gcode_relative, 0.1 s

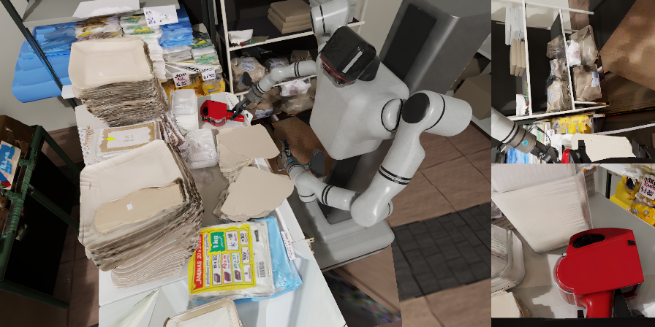R 249 -480 34, 60 -23 -76, -45 -89 -9, 66. L 130 -132 100, -16 -88 -44, 9 43 -90, 65. Camera 503 510 957, -19 -57 -80, -95 31 0

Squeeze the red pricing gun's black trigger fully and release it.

T1 G91 G1 X1.3 Y1.3 Z-0.2 A-0.2 B0.0 C-0.1 S65.6
T2 G91 G1 X-0.4 Y0.5 Z2.1 A-0.5 B-0.1 C-0.1 S65.6
